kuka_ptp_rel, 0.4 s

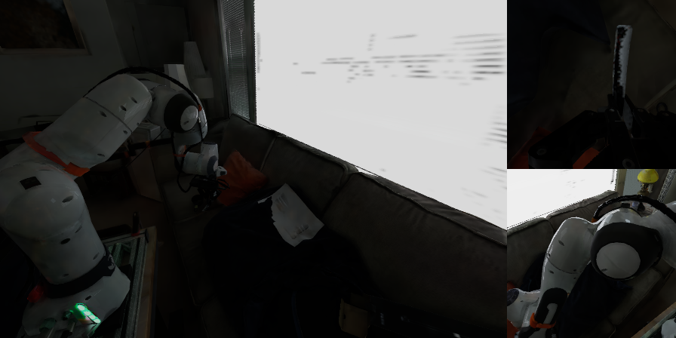R joints 34 58 19 -100 -21 150 6, 356 500 294, -11 1 -99, -84 54 10, 12. Camera 282 -447 969, 29 84 -46, 94 -34 -2

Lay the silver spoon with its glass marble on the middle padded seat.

PTP_REL {A1 5.97, A2 5.77, A3 -3.07, A4 3.73, A5 1.21, A6 5.72, A7 8.55}
GRIP(0.0)
